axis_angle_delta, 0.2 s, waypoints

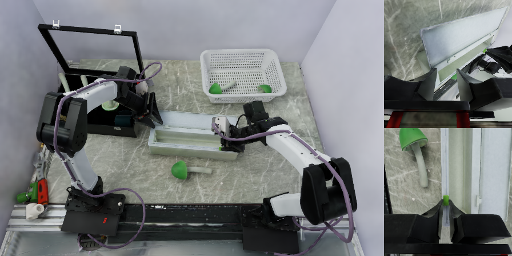R 222 -128 100, 4 71 -71, 100 0 6, 12. L 301 130 102, 8 -67 -74, 2 -74 67, 44. Camera -191 -28 939, 50 2 -87, 8 -100 2

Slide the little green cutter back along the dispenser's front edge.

right position: 1.5 5.1 0.6; rotation: 0.86 -0.25 -0.44 5.6; gripper: 0.0
left position: -0.2 0.7 -1.3; rotation: 1.00 0.09 0.00 3.0; gripper: 4.5
